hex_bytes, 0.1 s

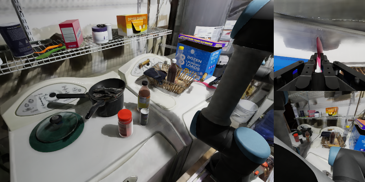R 551 520 829, -43 80 41, -67 1 -74, 8. Camera 561, 1 59 81, 100 -2 0

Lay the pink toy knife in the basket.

800800800800800800FFF
